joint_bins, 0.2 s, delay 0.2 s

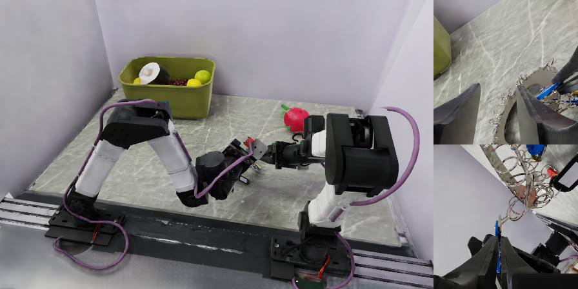R joints 3 71 25 -5 -44 87, 247 -147 109, 41 72 -56, -74 -10 -67, 3. L joints -79 124 52 83 -63 42, 241 -89 134, 96 -27 9, -18 -84 -51, 32. Camera -452 -143 705, 77 14 -62, 17 -98 0

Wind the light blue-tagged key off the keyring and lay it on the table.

130 128 129 130 126 130 0 128 128 128 128 128 128 92
